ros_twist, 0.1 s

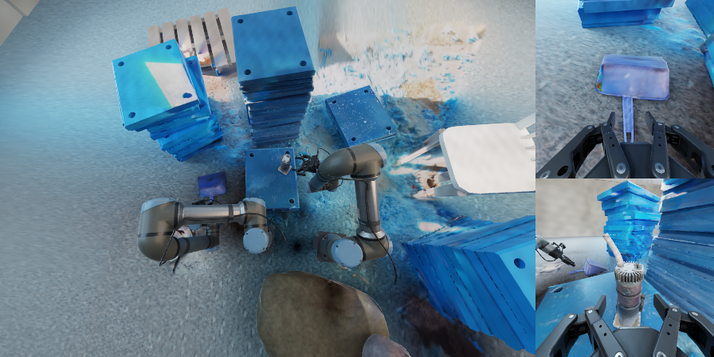R 512 42 269, 24 91 -34, 97 -25 0, 87. L 191 663 86, 54 17 -82, 37 -93 5, 61. Camera 76 118 1347, 27 8 -96, 12 -99 -5

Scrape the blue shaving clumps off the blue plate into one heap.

right_twist: {linear: {x: -0.041, y: -0.170, z: 0.131}, angular: {x: 0.00, y: 0.00, z: 0.00}}
right_gripper: {position: 0.087}
left_twist: {linear: {x: -0.122, y: -0.046, z: 0.189}, angular: {x: -0.03, y: -0.01, z: 0.01}}
left_gripper: {position: 0.083}
